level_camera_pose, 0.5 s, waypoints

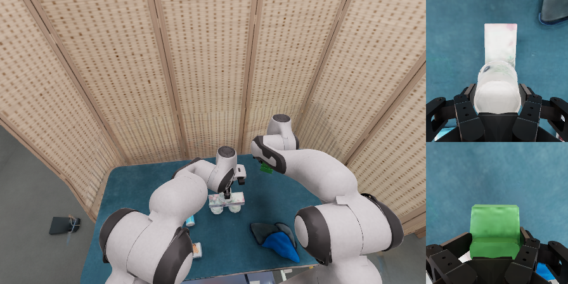R 260 880 615, 0 100 0, 92 0 -39, 62. L 39 946 504, 1 100 2, 9 1 -100, 57. Camera 1141, -2 75 66, 100 3 0
R565720404500600500592500461062 L510736376501600502509501400057

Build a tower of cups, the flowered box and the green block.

R565720403500600500592500461048 L511740375500600500508500400057
